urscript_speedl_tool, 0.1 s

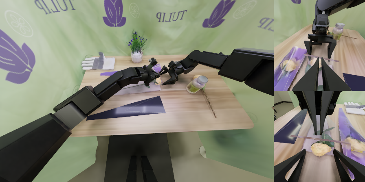R 161 430 324, -83 51 -24, -28 -1 96, 75. L 127 378 311, 89 36 29, 32 -3 -95, 7. Base. Camera 465, 0 88 48, 100 -1 0

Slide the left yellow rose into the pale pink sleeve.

speedl(in_tool([0.011, 0.003, -0.014, -0.03, 0.23, 0.04]), a=5) # right
rq_move(63) # right
speedl(in_tool([0.000, 0.000, 0.000, 0.00, 0.00, 0.00]), a=5) # left
rq_move(253) # left
set_base([0.000, 0.000, 0.00])
